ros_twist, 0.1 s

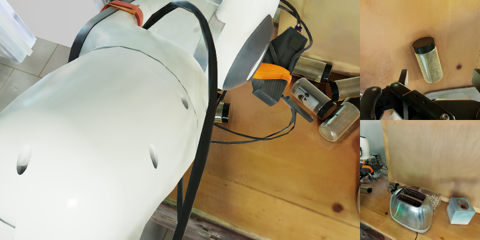R 391 70 109, -10 19 -98, -99 -1 10, 87. Camera 70 -138 810, 31 32 -89, 46 -87 -16

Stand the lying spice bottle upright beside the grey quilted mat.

twist: {linear: {x: 0.003, y: 0.009, z: -0.032}, angular: {x: 0.10, y: -0.10, z: 0.34}}
gripper: {position: 0.087}
